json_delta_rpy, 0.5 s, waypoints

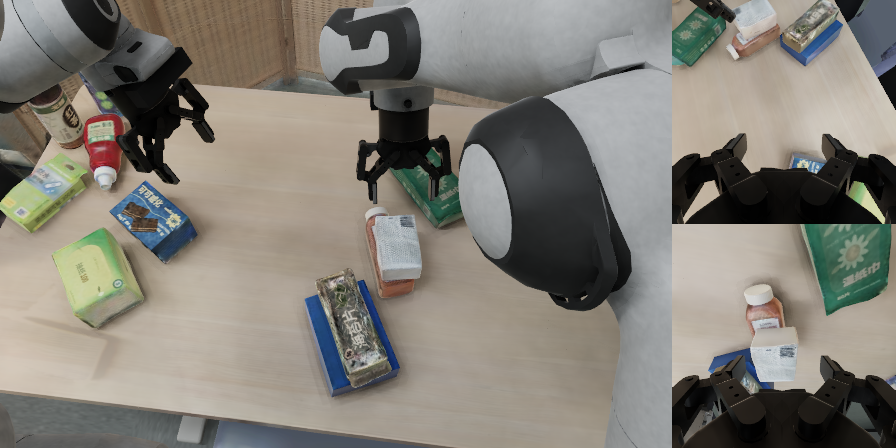R 502 -50 130, -45 -11 -89, 16 -99 4, 85. L 476 278 210, -14 -40 -91, -94 34 0, 85. Camera -3 -4 812, 54 7 -84, 12 -99 0

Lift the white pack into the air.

{"right": {"position": {"x": -3.8, "y": 11.4, "z": -9.5}, "rotation": {"roll": 1.8, "pitch": 3.1, "yaw": 0.9}}, "left": {"position": {"x": 0.1, "y": 0.1, "z": 0.0}, "rotation": {"roll": 0.0, "pitch": 0.1, "yaw": 0.0}}}
